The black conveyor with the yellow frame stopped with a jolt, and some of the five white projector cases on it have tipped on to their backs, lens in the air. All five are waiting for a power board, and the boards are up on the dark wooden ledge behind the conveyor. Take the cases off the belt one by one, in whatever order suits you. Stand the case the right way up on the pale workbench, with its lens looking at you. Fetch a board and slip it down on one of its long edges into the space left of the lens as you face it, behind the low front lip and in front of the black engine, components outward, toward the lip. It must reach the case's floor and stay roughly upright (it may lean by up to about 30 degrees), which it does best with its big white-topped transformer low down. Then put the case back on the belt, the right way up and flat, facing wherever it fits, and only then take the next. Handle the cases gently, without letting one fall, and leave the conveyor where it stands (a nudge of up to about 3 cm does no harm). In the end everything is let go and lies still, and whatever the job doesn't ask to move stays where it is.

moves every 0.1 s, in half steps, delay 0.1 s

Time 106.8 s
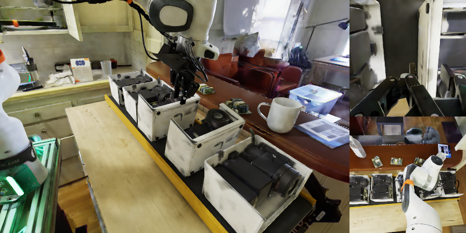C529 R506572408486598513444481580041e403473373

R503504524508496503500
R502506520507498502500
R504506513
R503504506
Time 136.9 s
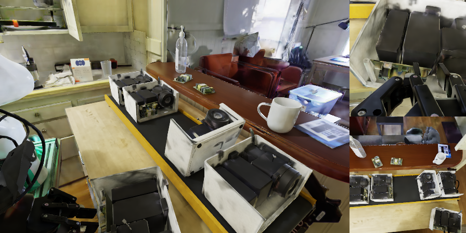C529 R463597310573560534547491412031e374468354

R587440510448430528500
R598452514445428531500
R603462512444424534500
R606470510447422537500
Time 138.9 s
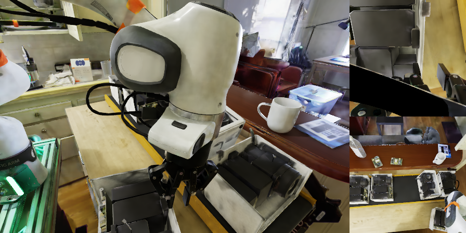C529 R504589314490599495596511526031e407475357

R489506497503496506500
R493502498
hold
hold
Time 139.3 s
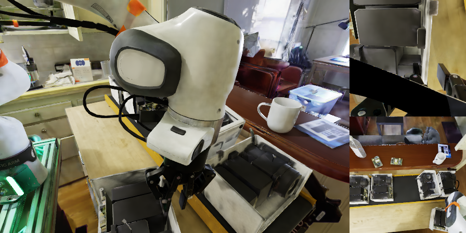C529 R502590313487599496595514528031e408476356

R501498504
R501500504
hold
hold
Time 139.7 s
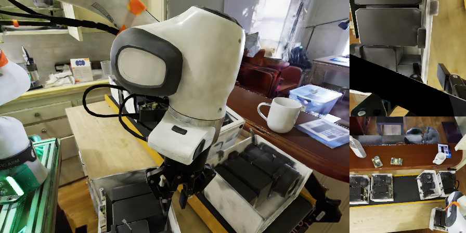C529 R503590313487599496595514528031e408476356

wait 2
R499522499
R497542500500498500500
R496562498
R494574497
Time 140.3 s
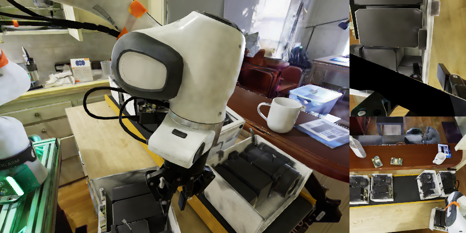C529 R502592313486599496595515529031e409476356

R496558498500500497481
R497536500499500496481
R500514500500500494484
R501504501500500494495
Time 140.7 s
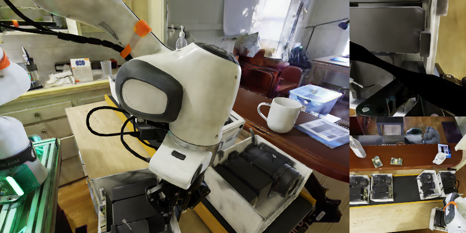C529 R501600313484599496594516529015e413478355

hold
hold
hold
R497500503
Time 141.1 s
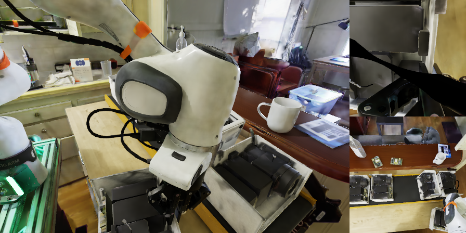C529 R502600312486599495595515529013e413478355

R496496504
R496494504
R497494503
R496508501
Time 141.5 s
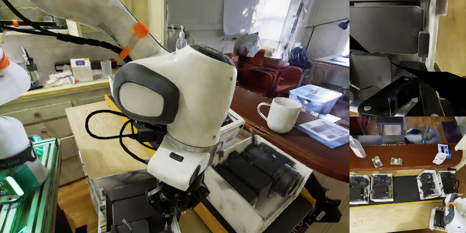C529 R502601313487599496595514529013e412478355

R496522498
R494536497
R496544496
R497544494
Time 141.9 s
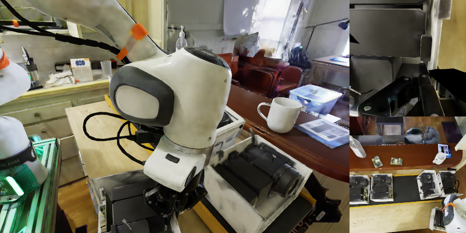C529 R501602313487599496595513529013e412478355

R502542493
R502534493
R503524492
R505518493
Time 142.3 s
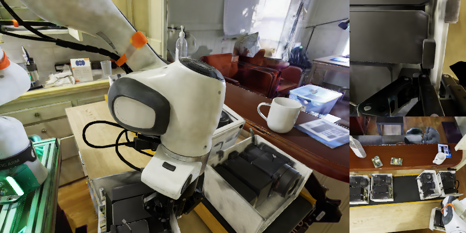C529 R500606314488599496595513529013e413478355

R505514493
R505512493
R505512493
R505512493
R505510493
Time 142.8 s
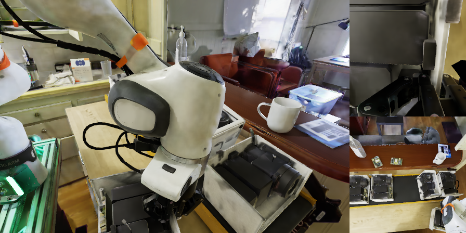C529 R500607313488599496595513529013e413479355

R506506495
R507502496
R507498499
R504496502
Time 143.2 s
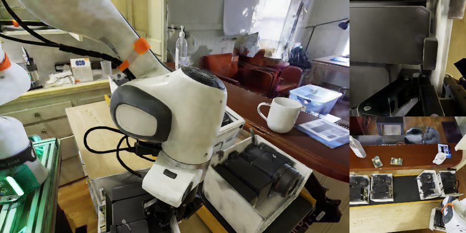C529 R500609312487599496595514529013e415479354

R503494503
R500496503
R498496504
R497498506
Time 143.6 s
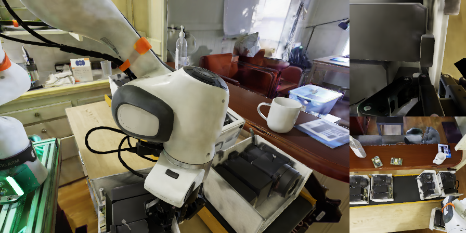C529 R501608312487599496595513529013e415480354

R496498504
R497498503
R497498503
hold
hold
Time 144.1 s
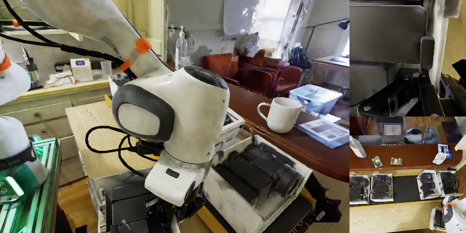C529 R501608313487599496595514529013e415480354

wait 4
R500498500500500500488
R500498500500500500488
R500498500500500500489
R500498500499500499493
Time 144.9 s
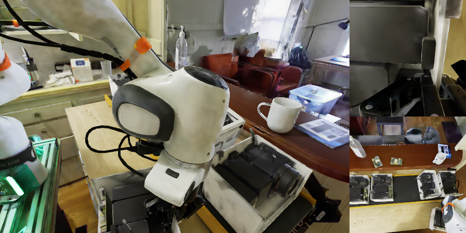C529 R500608313486599496595514529008e415480355

R500498500499500499493
R500498500499500499493
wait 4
R500478500499500501493
R500460500
R500426503498498504493
R497396506498496507493
R494374527497486508493
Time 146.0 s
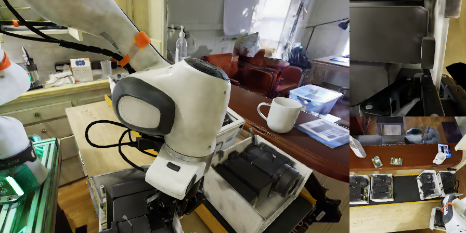C529 R501606313487599496595514529008e414479355

R493362544495476507493
R488352576497460506493
R482344600496448504493
R477338615497440503493
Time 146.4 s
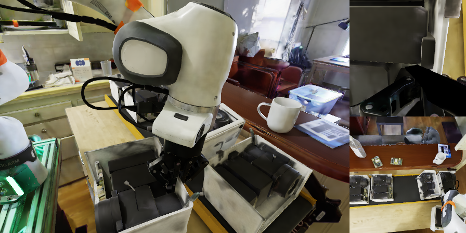C529 R501585322486599494590515540008e404474359

R472336622497436503493
R469346624496432504493
R469354624494432503493
R475370630494430503493
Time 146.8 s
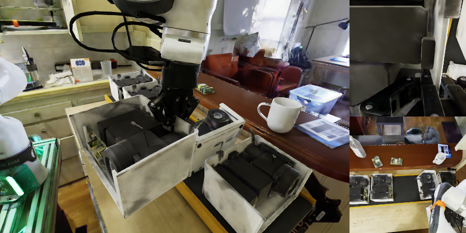C529 R499562343489599491573514566008e390469363

R479382635494428503493
R486400642493426501493
R488414648493424501493
R492430655491422502493
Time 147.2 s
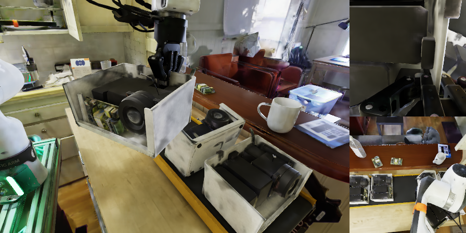C529 R495546367494599488545514588008e380468366

R496442660491422502493
R500458661493422501493
R504470663493422501493
R509490656494426503493
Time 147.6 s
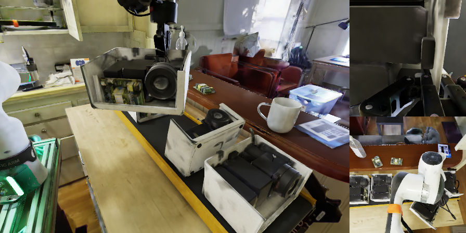C529 R492539394500599486508514599008e377468368

R516506655494430503493
R529528649496436501493
R538546646497440500493
R547566638496448498493
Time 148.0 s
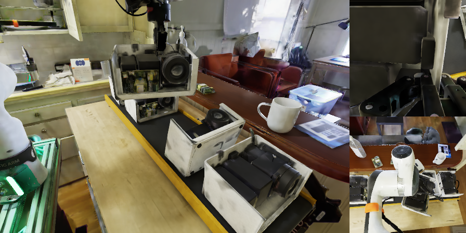C529 R489540418504599486474515596008e380468371

R548580631496454498493
R551588613496462498493
R551592599496468498493
R549590575496474498493
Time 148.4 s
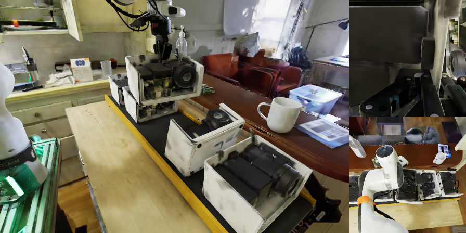C529 R491553437507599487455515588008e389470377

R547588558497478497493
R542586535497484497493
R537586518497490497493
R529588506497492497493
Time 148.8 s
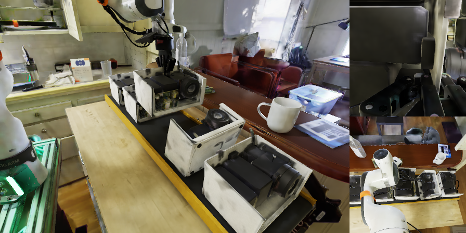C529 R494567445507599487447515584008e397472381

R526590498497494497493
R524574494
R526558490500498497493
R525532491
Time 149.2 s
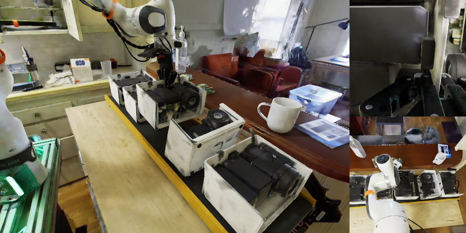C529 R495580446506599487445514582008e402474383

R523512493
R522500494
R521496497
R520496495
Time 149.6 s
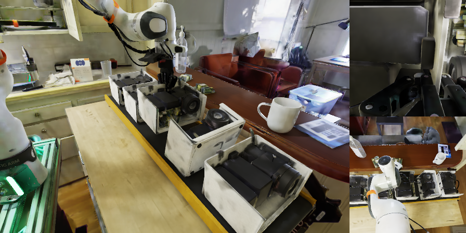C529 R495584445506599487445514582008e403475383

R517498495
R513514499
R507530502
R503546506
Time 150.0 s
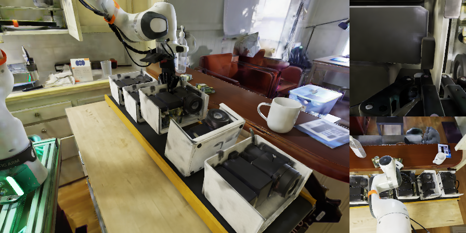C529 R498584444508599487445515582008e404475383

R500556506
R498558504
R497554503
R497548503503502500493
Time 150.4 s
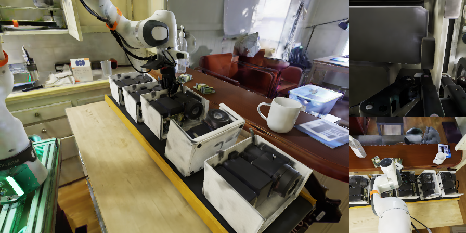C529 R498591445508599487444515581008e407477384

R496542501
R497536500
R496532498
R496530498
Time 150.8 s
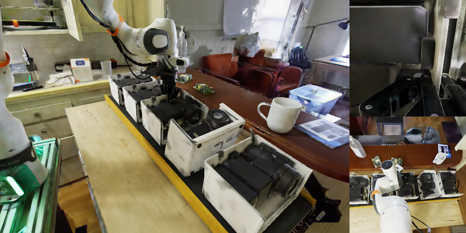C529 R498596445508599488444514582008e409478385

R496528498501504501493
R497526497
R497528497
R497528497
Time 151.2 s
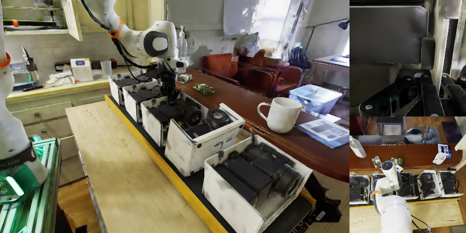C529 R498598445508599489444514582008e410478385

R497528497
R497526497
R497526497
R497526497
R497526497
R497526497
R497526497
R499514499501502501521
R500500500500500500521
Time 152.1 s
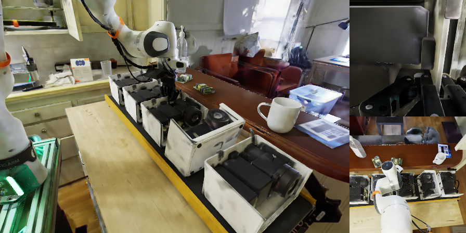C529 R498598445508599489444514582008e410478386

R499488501500500500520
R496476501500500500510
R493448504
R486424505
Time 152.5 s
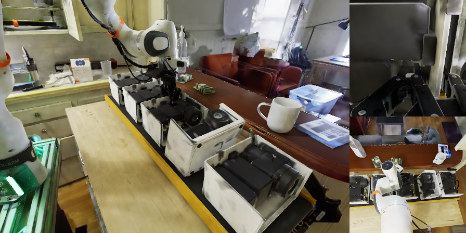C529 R499597446509599490444514582029e409478385

R479396497505500509500
R472376493512498513500
R471358477522496521500
R474348462530496524500
